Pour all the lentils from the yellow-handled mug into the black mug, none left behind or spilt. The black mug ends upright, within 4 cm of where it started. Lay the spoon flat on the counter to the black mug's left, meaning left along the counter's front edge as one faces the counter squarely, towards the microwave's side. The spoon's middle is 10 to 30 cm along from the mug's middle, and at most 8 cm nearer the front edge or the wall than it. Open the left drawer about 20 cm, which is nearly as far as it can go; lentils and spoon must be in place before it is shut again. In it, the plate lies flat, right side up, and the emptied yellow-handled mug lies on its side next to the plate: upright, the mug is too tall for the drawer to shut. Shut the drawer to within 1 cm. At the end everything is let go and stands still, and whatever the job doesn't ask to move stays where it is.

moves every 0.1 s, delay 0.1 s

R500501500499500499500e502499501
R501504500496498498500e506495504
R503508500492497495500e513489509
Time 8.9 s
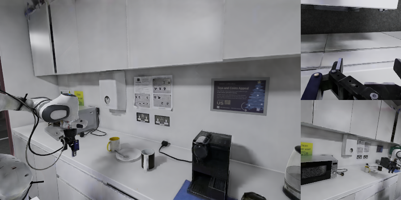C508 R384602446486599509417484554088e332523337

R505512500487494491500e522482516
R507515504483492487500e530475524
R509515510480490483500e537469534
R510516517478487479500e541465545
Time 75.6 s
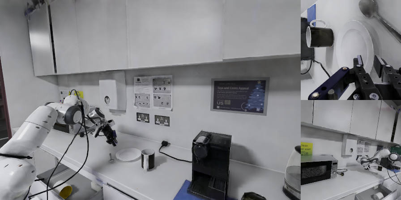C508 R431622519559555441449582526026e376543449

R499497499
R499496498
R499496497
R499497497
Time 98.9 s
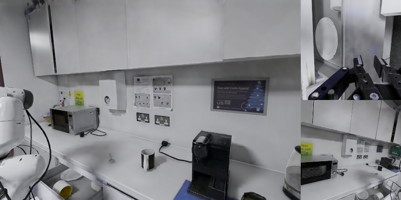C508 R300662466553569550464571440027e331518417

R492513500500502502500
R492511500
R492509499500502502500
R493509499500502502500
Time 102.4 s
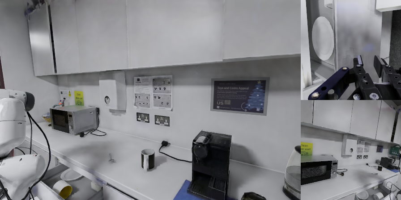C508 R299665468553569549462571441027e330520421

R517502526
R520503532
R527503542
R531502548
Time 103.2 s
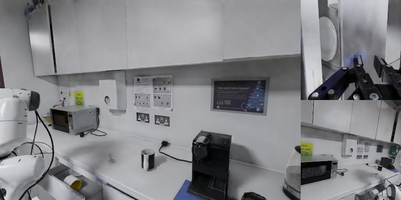C508 R311665485553569550462572441027e335520424

R523503538
R524503542
R521504537
R522504539
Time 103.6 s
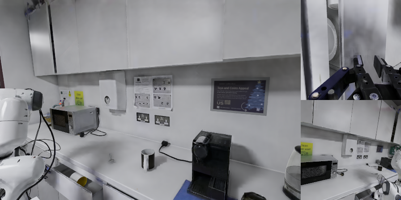C508 R317664494553569550462571441027e338520426

R521505539
R515507531
R513508528
R511509526
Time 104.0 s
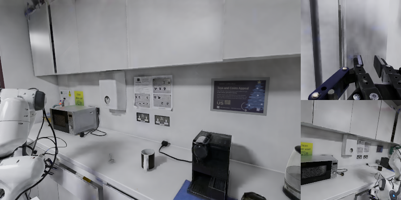C508 R323663501553568550462572442027e340520427

R510510525
R510511525
R508511522
R508511521
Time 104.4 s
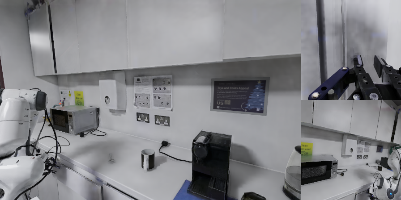C508 R325663505553568550462572442027e341521428

R507511520
R505511517
R505511517
R506511518
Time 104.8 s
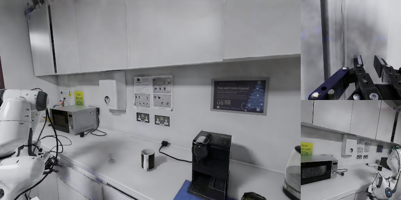C508 R326663507553568550462572442027e342521429

R505511517
R506511518
R507511519
R506511518
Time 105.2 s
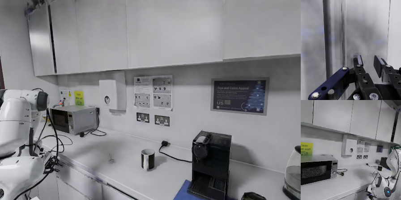C508 R327663509553568550462572442027e342522430

R504511516
R503511514
R502511512
R502511511
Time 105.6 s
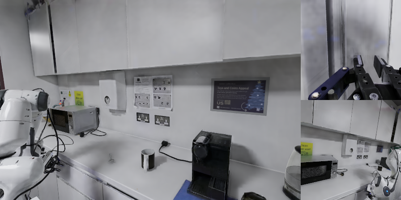C508 R328663510553568550462572442027e343522431

R502511511
R502510510
R502509508
R502505505
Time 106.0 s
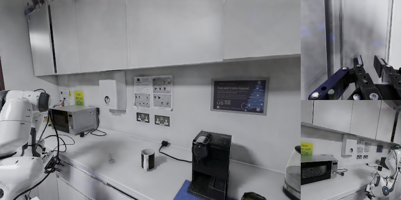C508 R328665512552570549462570440027e343523432

R503502505
R503499504
R504497504
R504496504
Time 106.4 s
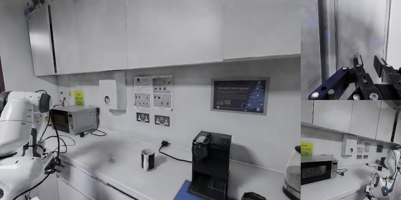C508 R327667512552571548462570439027e343524433

R504496504
R499489497501501499507
R495482490501501499507
R488470479501501499517
R482459469502501499512
R480455462502501498516
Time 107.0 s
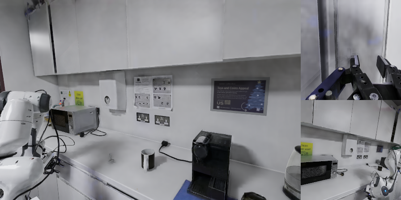C508 R325664512551571548461569439046e343523431

R483456455501501498507
R491467459501501497506
R499477465501501497500
R504485471500502497500
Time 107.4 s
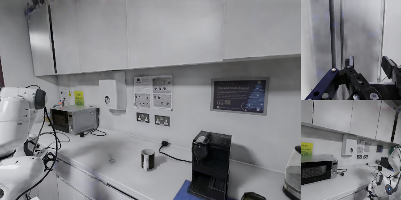C508 R319656507550571550461570440053e343518425

R505490475500502497500
R503491477500502497500
R503491477500502497500
R501491480
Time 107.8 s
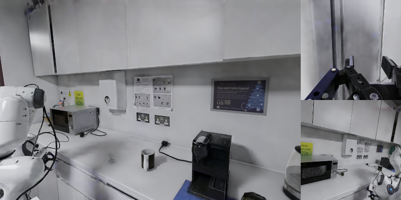C508 R320655504551571548461570440053e342517422

R500492486
R500494493
R501497498
hold
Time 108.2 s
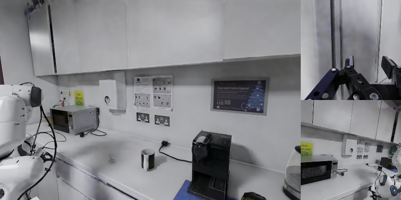C508 R320652500553569549462571440053e342515419

R500503502
R500504502
R500504502
R500504502
R500504502
R500504502
R499504502
R499503502
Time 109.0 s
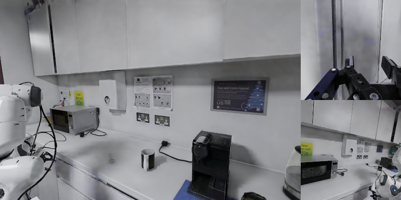C508 R321652500553569549462571441053e342515419

R498503502
R498501503
R498501503
R498500502
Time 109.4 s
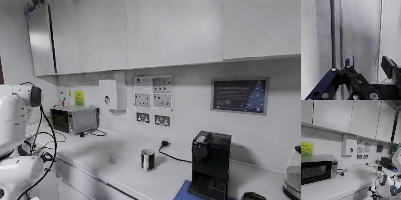C508 R321653500553570548462571440053e342515419

hold
hold
hold
hold
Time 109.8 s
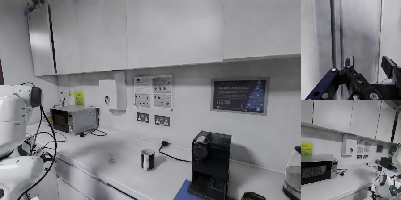C508 R320653500553570548462571441053e342515420

hold
hold
hold
hold
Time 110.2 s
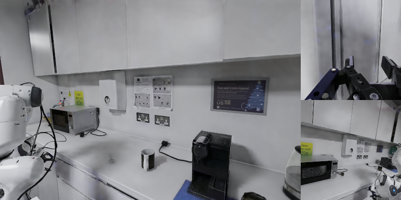C508 R320653500553570548462571441053e342515420

hold
hold
hold
hold
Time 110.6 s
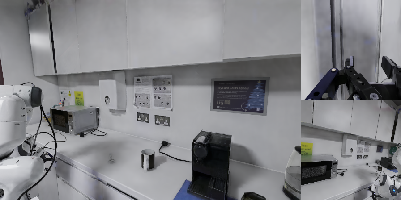C508 R320653500553570548461571441053e342515420

hold
hold
hold
hold
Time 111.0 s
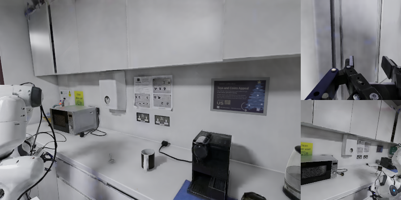C508 R320653500553570548461571441053e342515420

done
